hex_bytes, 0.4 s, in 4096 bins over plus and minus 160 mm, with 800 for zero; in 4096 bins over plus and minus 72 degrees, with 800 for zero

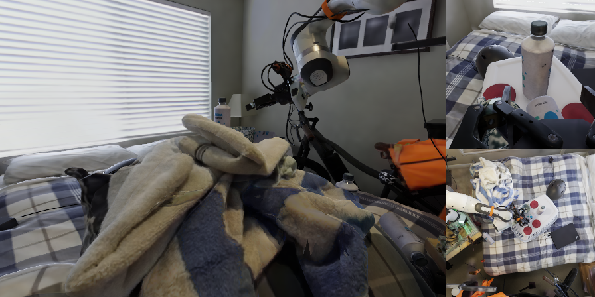R 109 71 927, -79 42 44, 50 4 87, 89. Camera 479, 0 24 97, 100 -1 0

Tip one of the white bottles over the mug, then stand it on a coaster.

83E844871800800800000
